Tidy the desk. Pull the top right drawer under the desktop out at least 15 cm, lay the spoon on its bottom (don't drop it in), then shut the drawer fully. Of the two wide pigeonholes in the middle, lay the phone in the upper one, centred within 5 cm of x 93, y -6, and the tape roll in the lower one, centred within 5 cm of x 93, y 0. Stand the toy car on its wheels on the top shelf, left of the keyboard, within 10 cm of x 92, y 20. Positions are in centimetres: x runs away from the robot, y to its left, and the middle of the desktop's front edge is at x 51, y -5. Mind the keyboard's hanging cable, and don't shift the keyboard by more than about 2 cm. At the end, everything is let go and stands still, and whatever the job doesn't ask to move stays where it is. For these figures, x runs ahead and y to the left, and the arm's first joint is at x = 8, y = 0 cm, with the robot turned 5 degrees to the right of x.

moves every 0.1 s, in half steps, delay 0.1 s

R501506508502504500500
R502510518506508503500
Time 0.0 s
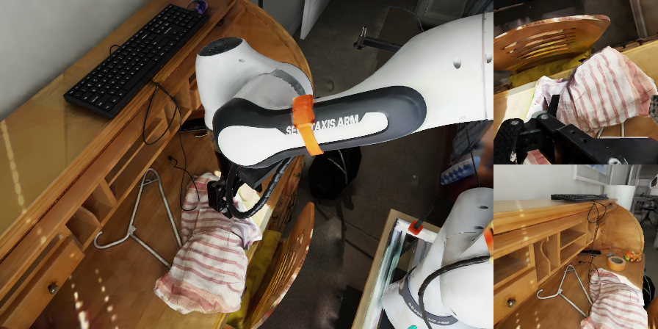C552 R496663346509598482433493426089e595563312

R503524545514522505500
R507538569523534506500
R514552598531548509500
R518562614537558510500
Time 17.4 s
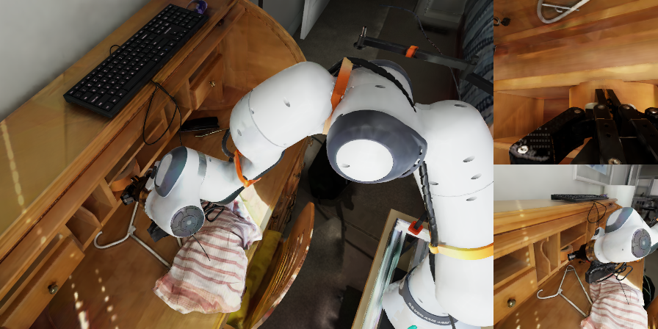C552 R419699390445551566423500436007e542592341

R494500497
hold
R502498498
R504498498
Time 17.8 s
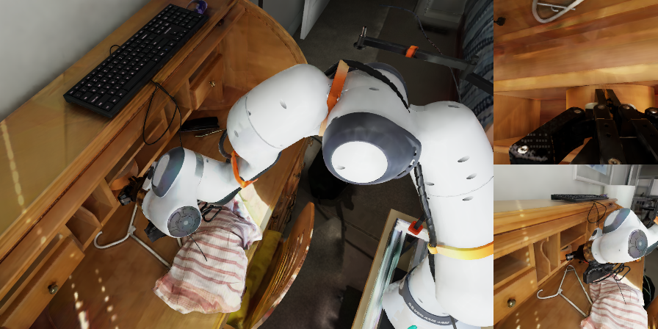C552 R418699390444551566424500435007e542593341

R504498498
R504498498
R504498500
R506498501
R506498501
R506498501
R517498496
R529496489
R565496477
R596490464498502498500
R640478468487514493500
R671466478475524485500
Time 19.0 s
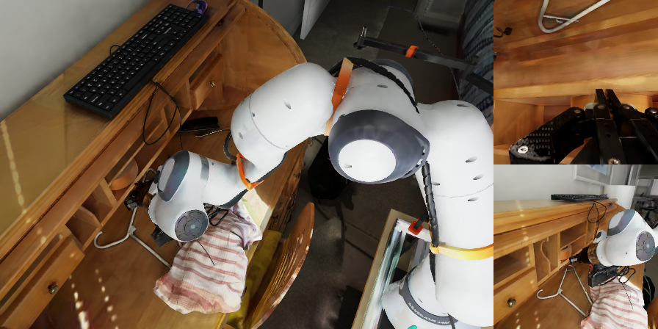C552 R424701387446554565424501436007e545589340

R697456500462538480500
R709450518456544475500
R695458540458550480500
R678468553463554484500
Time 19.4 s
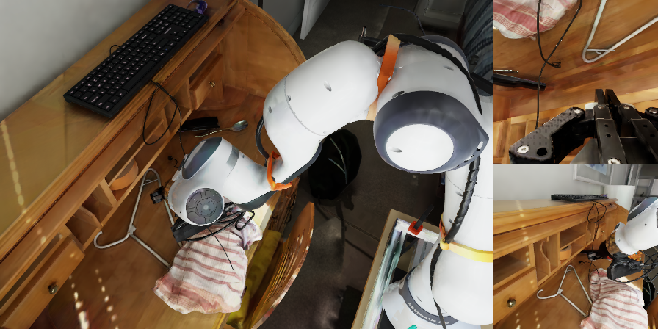C552 R448698387464571561412498452007e556578336

R651484560469554491500
R628496562475552493500
R615504572478554496500
R608506582480558496500
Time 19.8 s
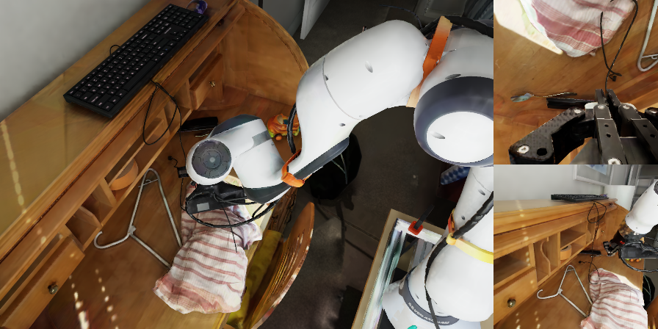C552 R468695396484582555403496478007e567572334

R607508592480564498500
R604508601482568498500
R597508611484572498500
R591512614484574498500
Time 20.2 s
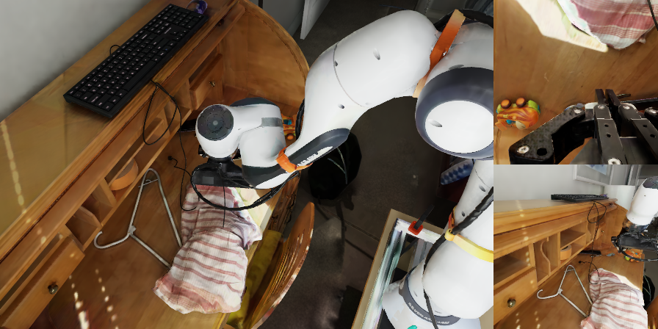C552 R486696411503588547401495515007e569572337

R583520615484574498500
R576528616486574499500
R572536620488576499508
R570540622490578497508
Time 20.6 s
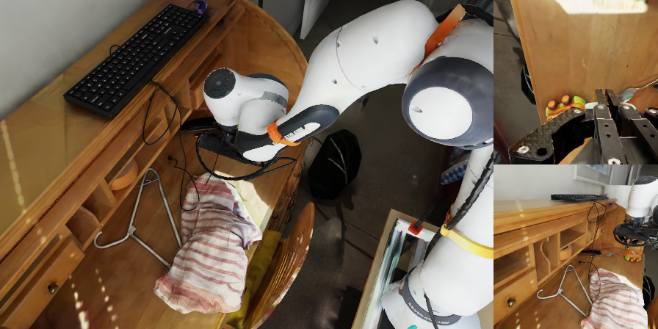C552 R497697425516591537411497545008e569574343

R569546626494582495525
R567550632497584494518
R564556635499584492535e440600592
R560560637501584490525e438616594
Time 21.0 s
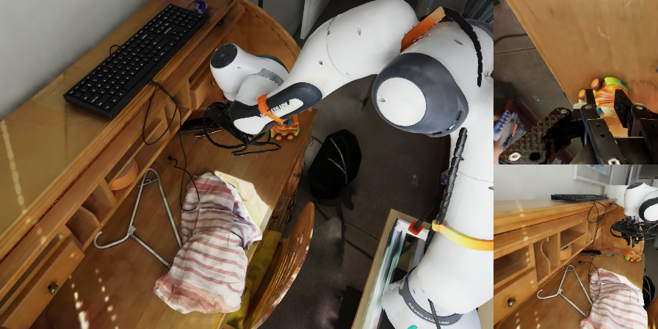C552 R509701443529592525434500575031e565582354

R558562639503584488535
R552564638505584486526
R543560627505578486530
R538558621505574486521
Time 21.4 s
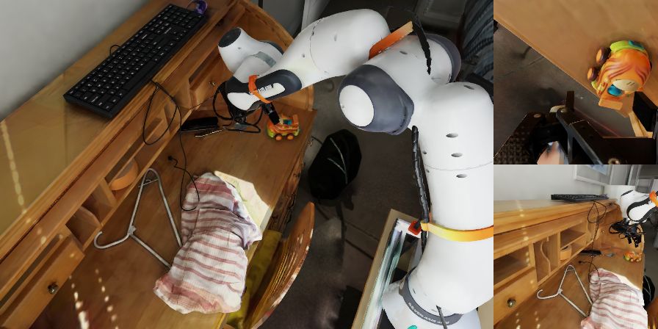C552 R520709461539591511468502595068e559597366

R526548595505558488517
R518538576505544490507
R505524549505528494505
R499512528502518496500
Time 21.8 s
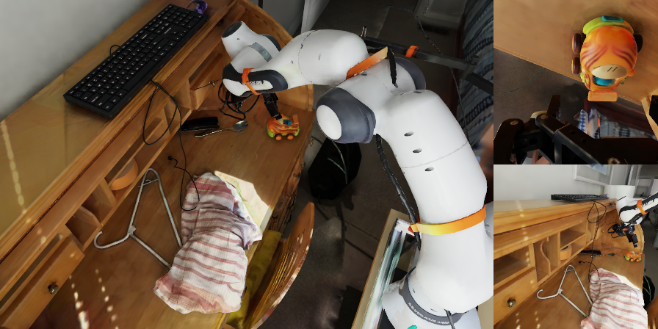C552 R525715474545589502493502600089e556615376

R499502514502514496500
R501498506502512496500
R504498502502510496500
R506500501500510496500
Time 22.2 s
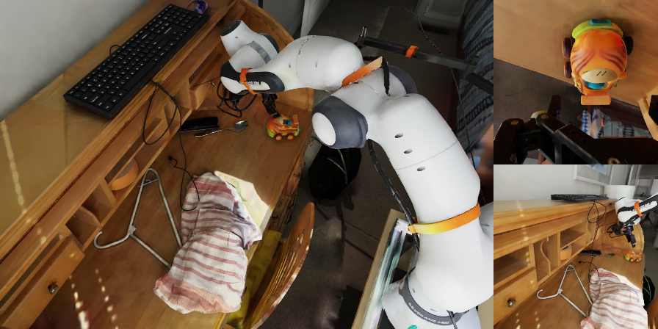C552 R525716476545589501497501600089e555621378

R506502501500508496500
R504504502
R502504502
hold
